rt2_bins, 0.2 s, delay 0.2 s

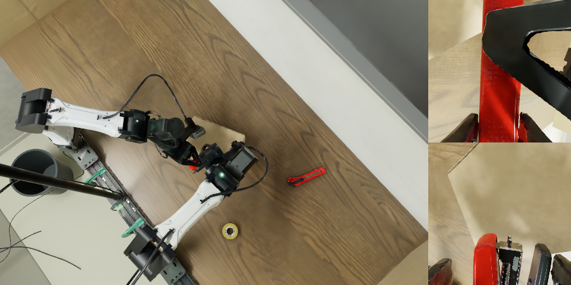R 341 -114 177, 16 61 -77, 1 -78 -62, 59. L 286 -104 182, 25 -72 -64, 11 -64 76, 23. Camera 215 -277 1225, 15 17 -97, 77 -64 0

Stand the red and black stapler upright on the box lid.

0 122 112 139 124 130 125 97 128 128 128 128 128 128 211
